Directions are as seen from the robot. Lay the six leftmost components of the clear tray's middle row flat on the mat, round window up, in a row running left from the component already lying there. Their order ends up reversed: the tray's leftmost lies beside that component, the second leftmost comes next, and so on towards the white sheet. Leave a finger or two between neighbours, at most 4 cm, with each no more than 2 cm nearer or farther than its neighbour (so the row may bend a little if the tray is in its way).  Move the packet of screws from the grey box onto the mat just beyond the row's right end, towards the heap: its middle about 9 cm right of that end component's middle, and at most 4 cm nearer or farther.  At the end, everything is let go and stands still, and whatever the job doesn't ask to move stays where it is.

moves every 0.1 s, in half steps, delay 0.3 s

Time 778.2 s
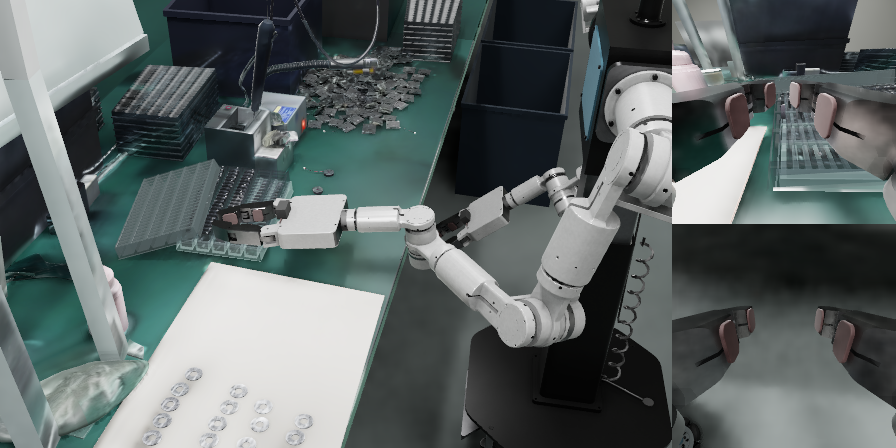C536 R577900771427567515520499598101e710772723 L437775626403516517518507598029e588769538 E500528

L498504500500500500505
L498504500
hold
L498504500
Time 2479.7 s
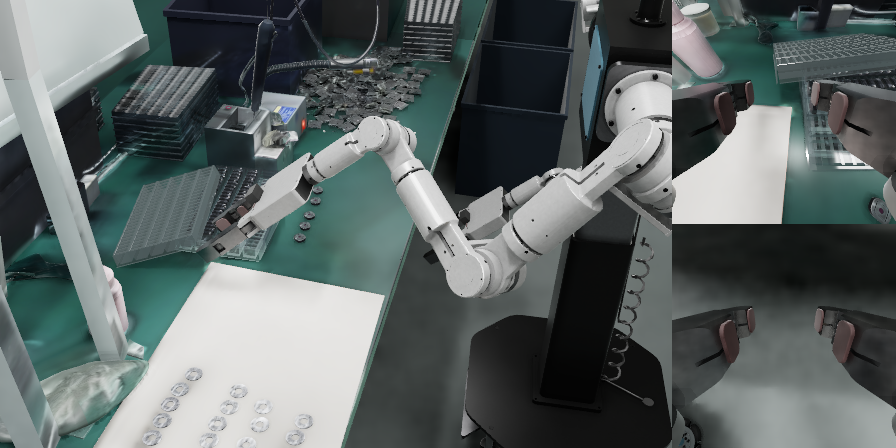C536 R576900771427567515520499598101e710772723 L435776612425565510519507598101e564747550 E500528

hold
hold
hold
hold
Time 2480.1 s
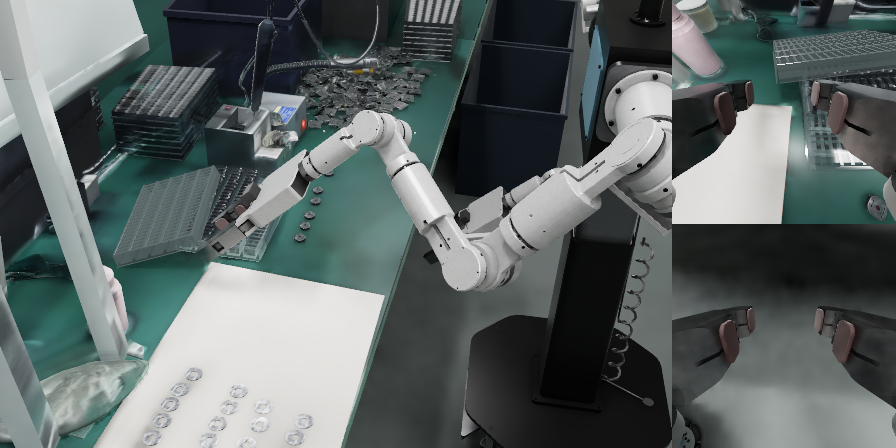C536 R576900771427567515520499598101e710772723 L435776612427567509519507598101e562746551 E500528

L500500500
L498502500
L496502501
L496502503
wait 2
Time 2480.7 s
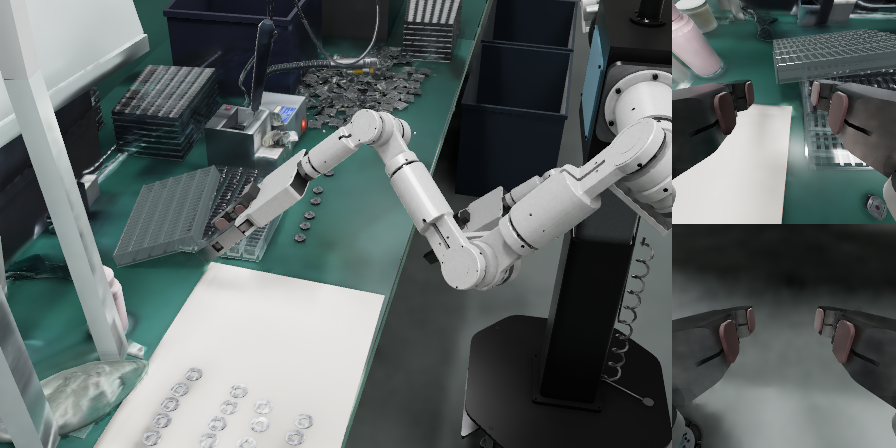C536 R576900771427567515520499598101e710772723 L434776612427568509519507598101e562745551 E500528

hold
hold
L500500500
L502500500
hold
L502500500
L504500499
L504500499
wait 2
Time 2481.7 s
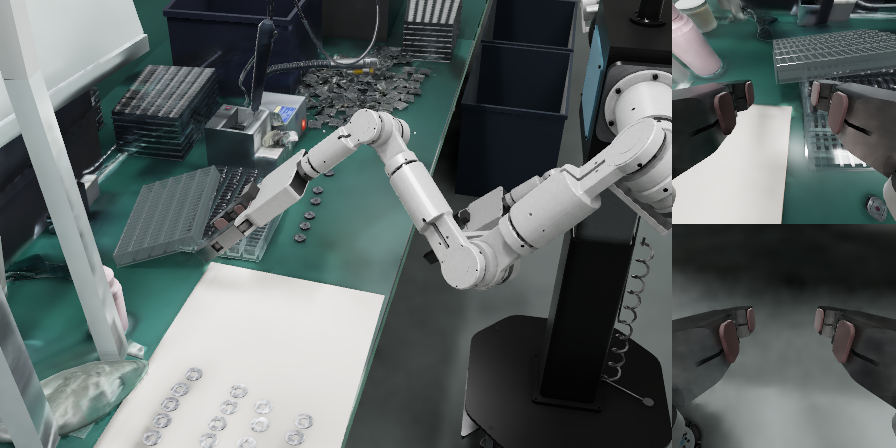C536 R576900771427567515520499598101e710772723 L434776613427568509519507598101e562745551 E500528

hold
hold
L502500500
L504502497
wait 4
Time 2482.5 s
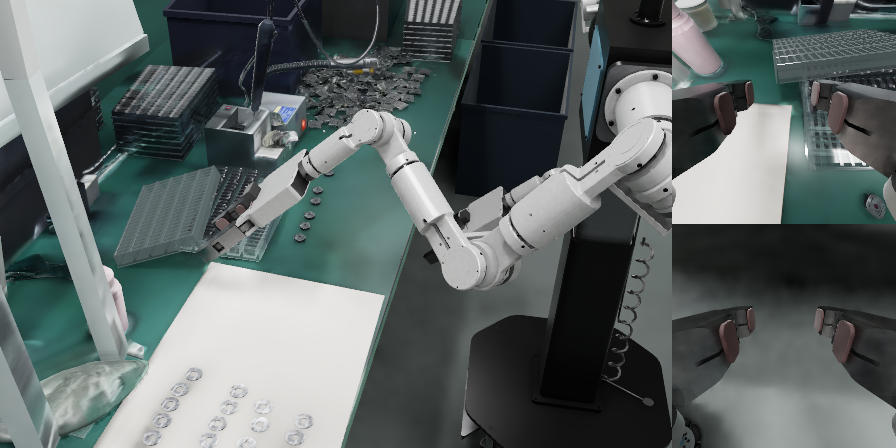C536 R576900771427567515520499598101e710772723 L435776612427568509519507598101e562745551 E500528

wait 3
L500500502499500496500
L498500500
L496496501499500496500
L498500500499500494500
L498498502499500494500
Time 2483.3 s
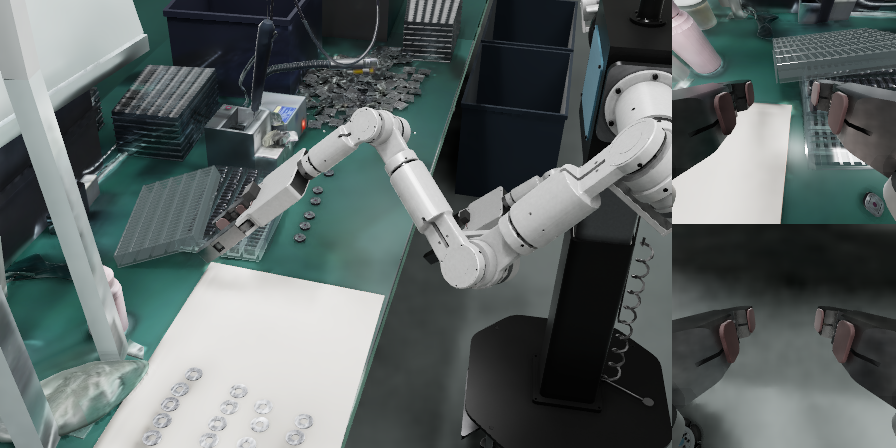C536 R576900771427567515520499598101e710772723 L435776612428569509519507598101e561744552 E500528

hold
hold
hold
hold
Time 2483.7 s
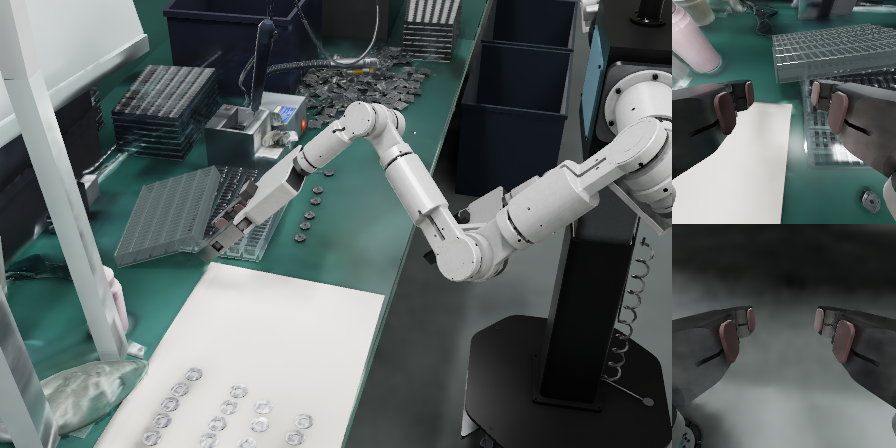C536 R576900771427567515520499598101e710772723 L435776612430571508519507598101e560742553 E500528

L500502500
hold
L498502500
hold
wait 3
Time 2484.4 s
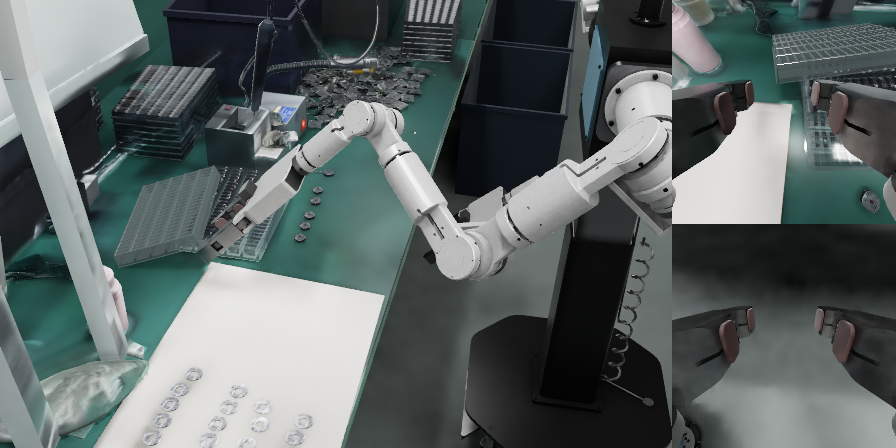C536 R576900771427567515520499598101e710772723 L435776612430571508519507598101e559741553 E500528

hold
L500500502
hold
L502500500
hold
L502500502
L504500499
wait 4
L500498500
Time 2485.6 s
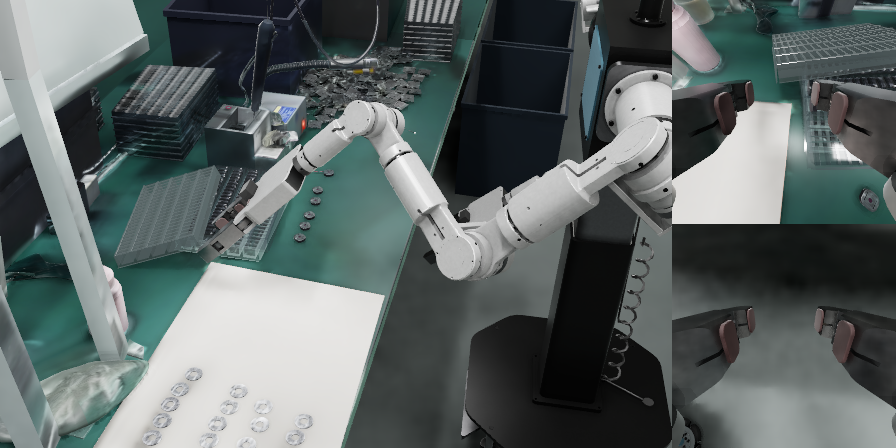C536 R576900771427567515520499598101e710772723 L435776612431571508519507598101e560741553 E500528

L500494500
L500492500
L500492502
L498492502
L498492500
L500490500
L500490502
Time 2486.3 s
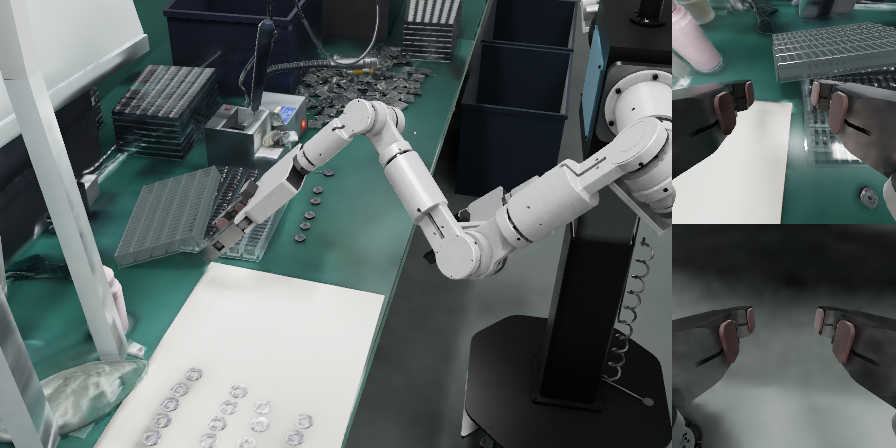C536 R576900771427567515520499598101e710772723 L436775612431572508519507598101e559741554 E500528

L498492502
hold
hold
hold
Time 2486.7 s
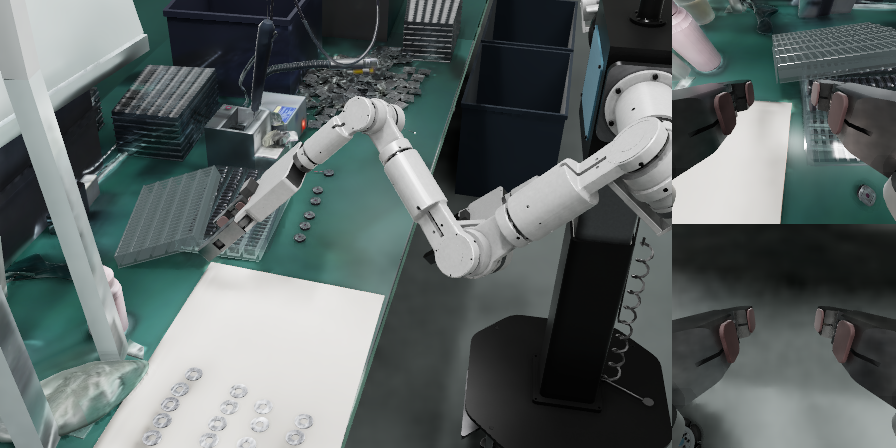C536 R576900771427567515520499598101e710772723 L436774612431572508519507598101e559741554 E500528

hold
L502500502505500503500
L503500504509500506500
L503502504509500506500
L502504502507500505500
hold
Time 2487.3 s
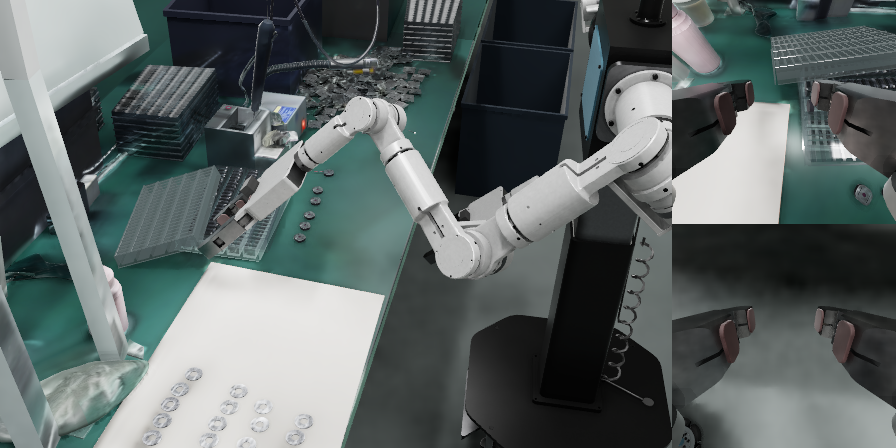C536 R576900771427567515520499598101e710772723 L436774613430571510520505598101e560742553 E500528

hold
hold
hold
hold
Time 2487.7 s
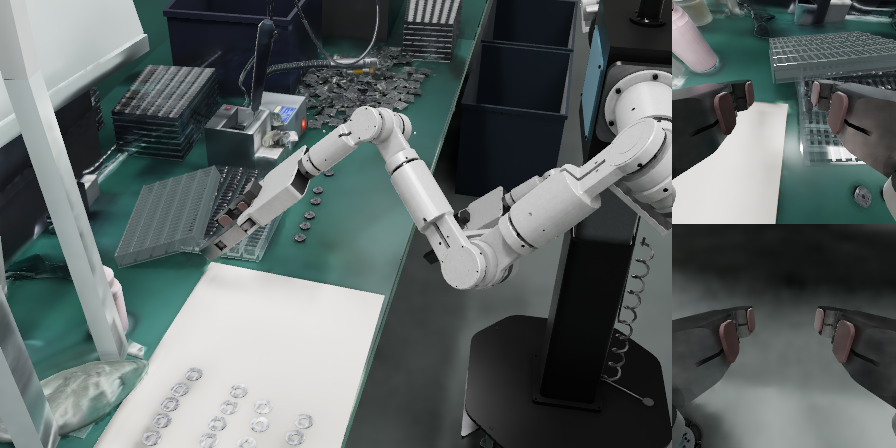C536 R576900771427567515520499598101e710772723 L436775614429569512520503598101e562745551 E500528

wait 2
L502502502502500502500
L503504504505500503500
L503506504507500505500
L503504504507500505500
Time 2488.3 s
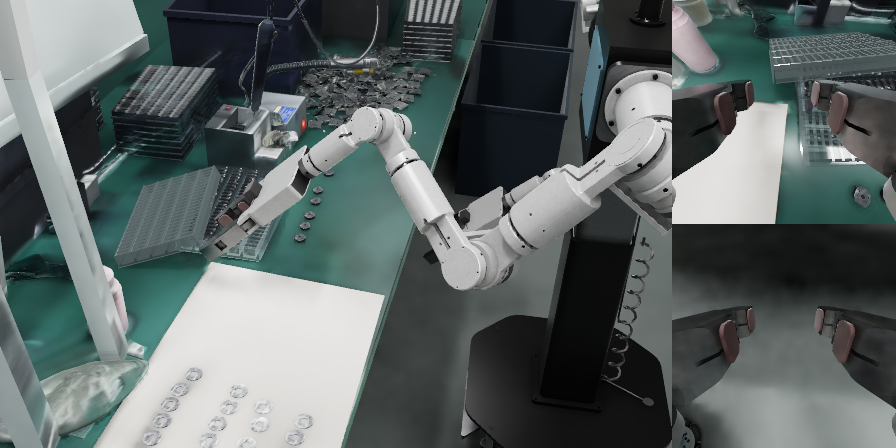C536 R576900771427567515520499598101e710772723 L436774614428568513519502598101e563746550 E500528

L502506502507500505500
hold
L502504500
hold
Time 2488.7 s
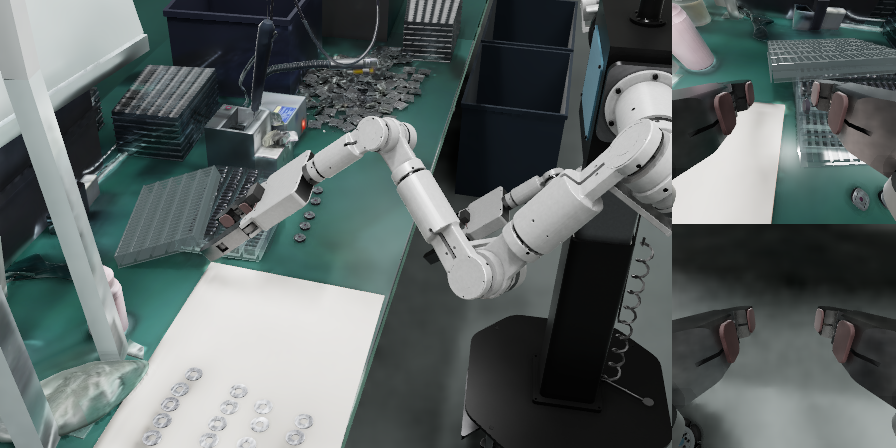C536 R576900771427567515520499598101e710772723 L437775615426565517519497598101e566750549 E500528

hold
hold
hold
hold
hold
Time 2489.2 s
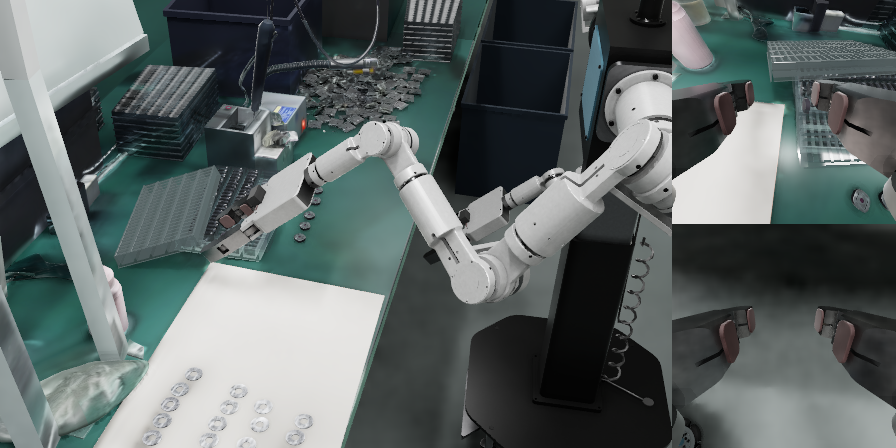C536 R576900771427567515520499598101e710772723 L437775614426565517519497598101e568752548 E500528

hold
L499492506500496510487
L497482515500494520487
L501490516500498518500
L505494517500498522487
L507492523502496528489
L507502517499498516500
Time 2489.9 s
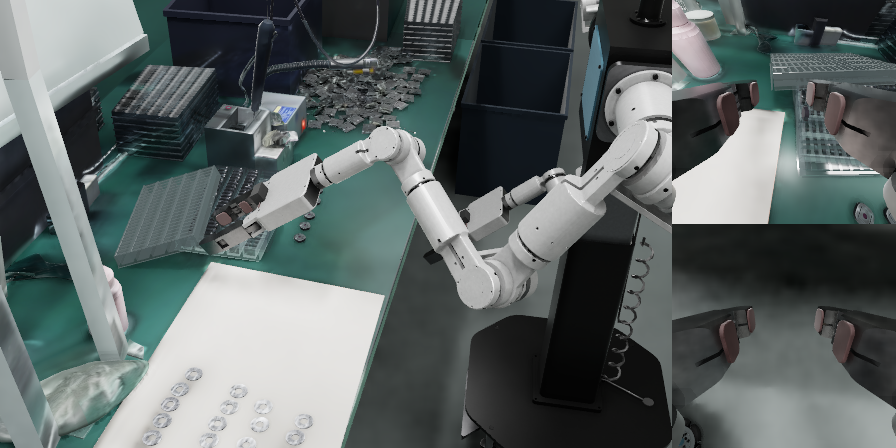C536 R576900771427567515520499598101e710772723 L436772616418556514517499599085e572756548 E500528

L510510510499500516491
L509502515501500524488
L511508512499502516500
L510514508500502512488
